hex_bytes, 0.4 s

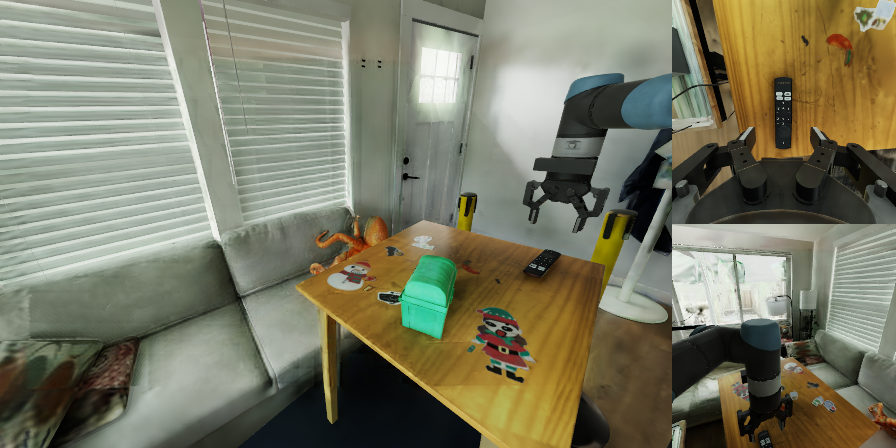R 508 236 539, 0 100 0, -59 0 81, 70. Camera 356, -2 36 93, 100 5 0

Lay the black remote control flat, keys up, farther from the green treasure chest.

80080180B8008008002C2
